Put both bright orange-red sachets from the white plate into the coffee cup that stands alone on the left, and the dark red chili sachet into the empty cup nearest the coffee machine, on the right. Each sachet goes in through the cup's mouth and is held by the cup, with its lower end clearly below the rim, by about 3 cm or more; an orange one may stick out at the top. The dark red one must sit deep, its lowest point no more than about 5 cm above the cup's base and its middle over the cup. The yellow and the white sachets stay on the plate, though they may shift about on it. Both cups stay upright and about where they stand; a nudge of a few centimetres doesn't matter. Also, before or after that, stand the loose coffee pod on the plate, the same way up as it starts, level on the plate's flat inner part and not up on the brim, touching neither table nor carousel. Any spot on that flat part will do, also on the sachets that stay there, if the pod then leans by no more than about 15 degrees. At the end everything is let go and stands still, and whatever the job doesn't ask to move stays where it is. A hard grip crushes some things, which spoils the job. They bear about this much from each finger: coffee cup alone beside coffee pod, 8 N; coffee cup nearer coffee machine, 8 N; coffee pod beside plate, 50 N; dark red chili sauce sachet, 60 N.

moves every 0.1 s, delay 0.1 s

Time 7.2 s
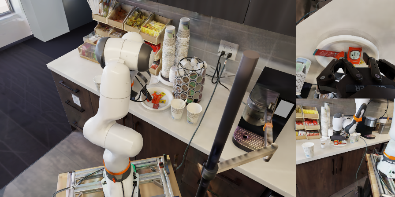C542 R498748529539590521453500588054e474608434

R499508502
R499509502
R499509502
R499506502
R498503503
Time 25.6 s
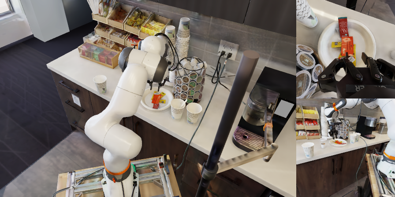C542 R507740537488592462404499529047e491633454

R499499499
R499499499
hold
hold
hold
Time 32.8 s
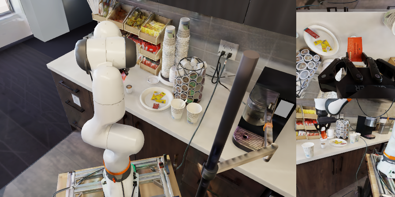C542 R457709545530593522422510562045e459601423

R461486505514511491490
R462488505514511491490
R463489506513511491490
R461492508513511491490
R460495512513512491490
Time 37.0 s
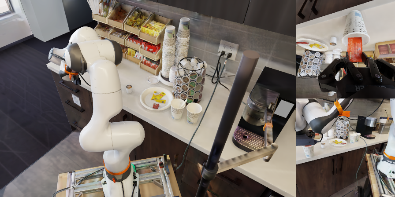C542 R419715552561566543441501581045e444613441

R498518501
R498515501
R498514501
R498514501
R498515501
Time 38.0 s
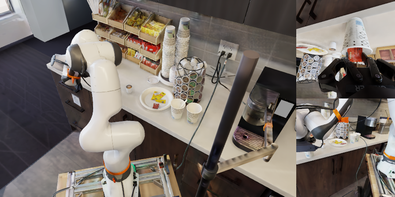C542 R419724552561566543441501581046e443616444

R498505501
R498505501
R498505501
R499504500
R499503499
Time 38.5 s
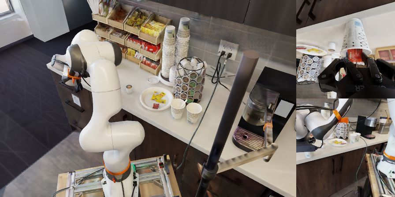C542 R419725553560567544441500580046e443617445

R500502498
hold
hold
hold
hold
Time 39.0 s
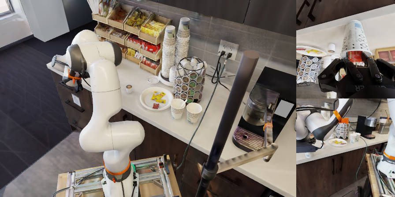C542 R419726552559568544440500580046e443617445

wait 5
R500497499500500500514
R500496497500500500506
R500496497500500500506
R500497497
R500498497
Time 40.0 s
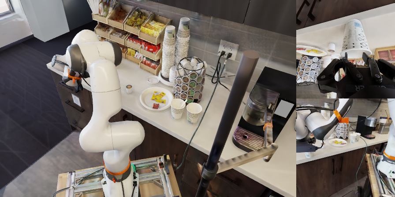C542 R419725552559567545440499580051e443616444

R500500497
R500500498
hold
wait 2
R501478495497499502494
R503456491495498503494
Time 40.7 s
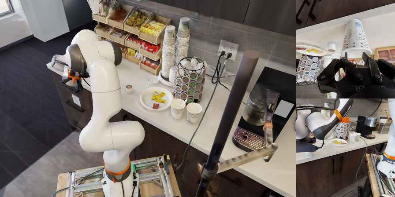C542 R419724552559567544440499580050e444614442

R517457487489495506500
R531467483485492509500
R536483483485492508500
R542498482484491508500
R541507481483490509500
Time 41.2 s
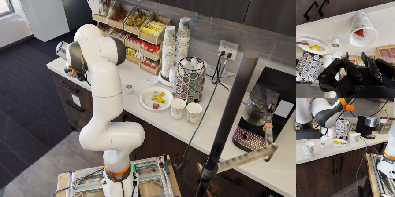C542 R426713549551577538436504577045e449607434

R534509482484491508500
R535507483484491509500
R536506483483490509500
R532505485485491508500
R535504486485490509500
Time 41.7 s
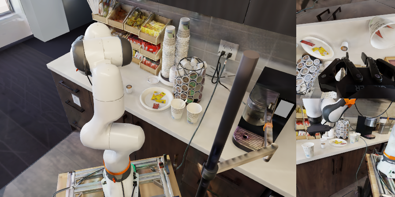C542 R441716543538589525429511569045e455603428

R537506485484489510500
R533505487485490509500
R536505488485490509500
R537506487484490510500
R533505487485491509500
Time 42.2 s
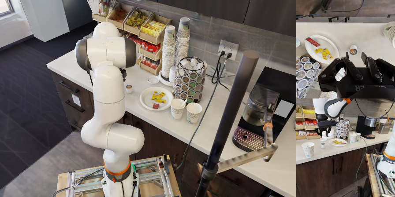C542 R455718538526596511421514560045e460602426

R536505486484490509500
R537505486482490510500
R531503490483491509500
R533504493483490510500
R534507494482490511500
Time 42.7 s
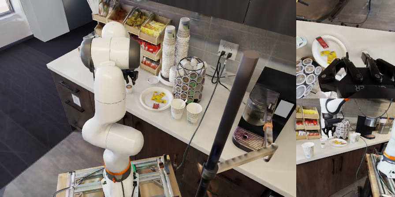C542 R470720531516599496414516549045e464603426

R531508497483491511500
R533511497482491512500
R535513497481490513500
R531513499483491512500
R533516500483491513500
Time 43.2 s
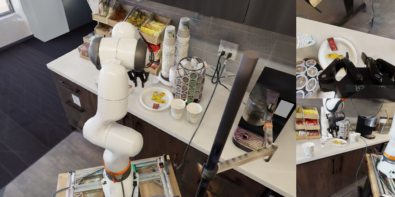C542 R484722525507597477408516537045e470606432

R534519499482491514500
R529518500483492513500
R531522500483492513500
R530524500483492513500
R529523500483492512500
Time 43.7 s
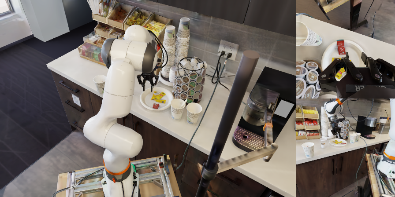C542 R497728520499591459404511526045e478614441

R528523502486493511500
R525521503489494508500
R522518503491495507500
R519515503492495505500
R516512503493496504500
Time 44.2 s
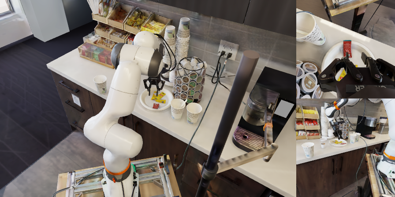C542 R504735518493584447402504519045e485624450

R514510503494496504500
R513509503494497504500
R513508502495497504500
R514509502495497503500
R513509502495497503500
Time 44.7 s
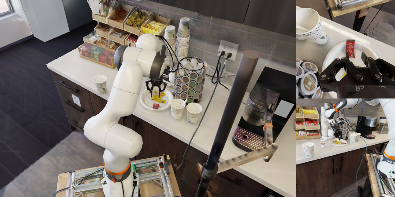C542 R507738517492582443401502517045e487629453

R511507502496497503500
R509505503496498502500
R507504503497498502500
R507503502497498502500
R506502502497498502500
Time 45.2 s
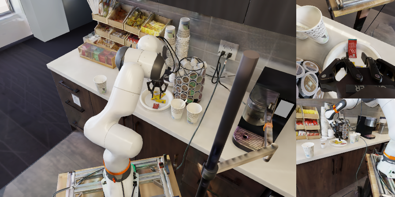C542 R509739517492581442401502516045e488631454

R506502502497498502500
R505503504
R504502505
R503500505
R501498504
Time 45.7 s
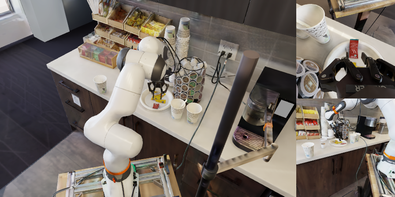C542 R510741517492579439401500514045e489634456

R499497502
R498498500
R498499499
R499499498
R499499498
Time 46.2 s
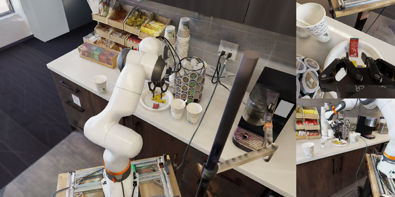C542 R511740518492579439401500514045e489635456

R500499498
R500499498
R500499498
R499499498
R499500498
R499500498
R497507493
R496514489500502499500
R495518488
R496518490
R496516492502502499500
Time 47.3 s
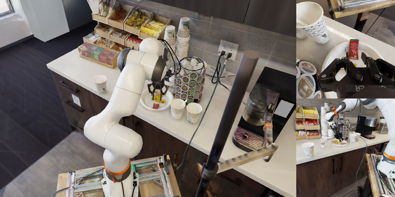C542 R510743515491578438401500514045e489635456

R497513495502502499500
R498511497503502498500
R498510499503502498500
R499511499503502498500
R499511499502502498500
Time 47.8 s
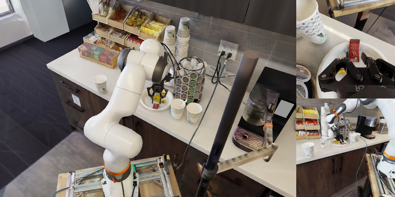C542 R509748513490578438401499514045e490635456

R500509500502502498500
R500506501502502498500
R501505502503502498500
R501505503503502498500
R501504503503502498500
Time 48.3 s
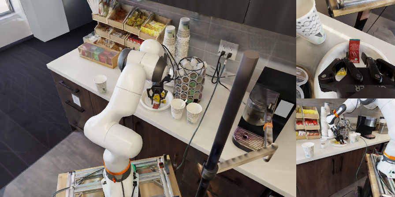C542 R508749512490578438401499514045e490635456

R501503502502502498500
R501502501502502498500
hold
hold
R500499499500501500460
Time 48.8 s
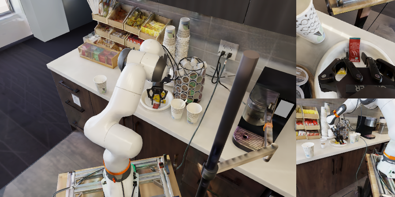C542 R509750513491579440401501516045e490634455

R500499499500500500460
R499500500500500501460
R498501501500500501467
R498501501500500501469
R498501501500500501469
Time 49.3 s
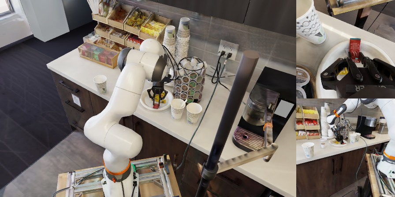C542 R509750513491579440401501516031e490634455

R498501501500500501469
hold
hold
hold
hold
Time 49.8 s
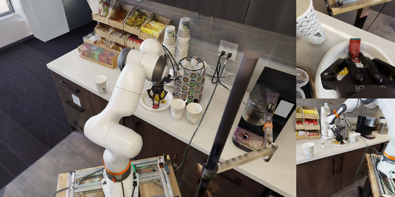C542 R508750513490579440401500516031e489632454

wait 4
R498477505503499500490
R495454509506499499490
R492436512514499498490
R490425512520499497490
R490422507524498497490
R490424501526498496490
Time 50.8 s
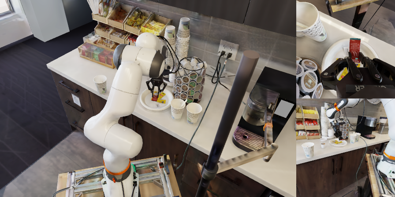C542 R507732521492589455401499516031e484621446

R496429491527498496490
R502433483527498496490
R515442470526498496490
R526451460526498496490
R532467454524498496490
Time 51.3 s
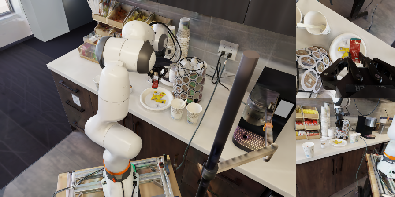C542 R508709522495599485401497514031e475604425

R534479452522498496490
R530488456519498496490
R528493459518498496490
R527493462518498496490
R526493465517498496490
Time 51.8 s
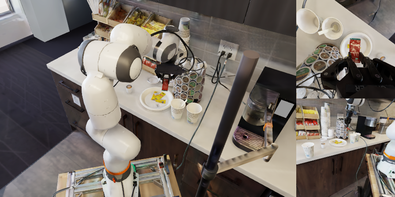C542 R523701508497599514401496512031e464596404

R527492465518498496490
R528491465518498495490
R526491467517498495490
R528494469517498496490
R530496472518497496490
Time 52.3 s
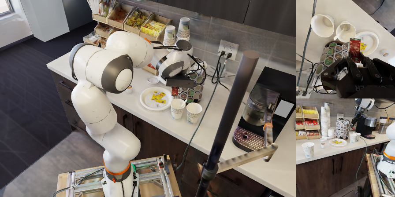C542 R535699496501593537401496511031e460595393

R528499476517497496490
R531505481517497496490
R531509486517497496490
R531511490516497496490
R523510496510497496490
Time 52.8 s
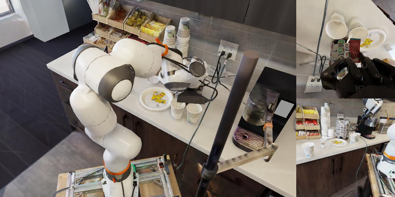C542 R548700486502581559401496509030e462595387

R522511500507497496490
R520511504505497496490
R521509506505497497490
R522508506504497497490
R521506507504497498490
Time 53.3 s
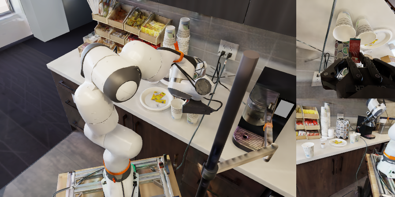C542 R555704483504574568400498509030e467595389

R517504508503496498490
R515503509503496499490
R514502509503496499490
R514502509503496499490
R513502509503496499490
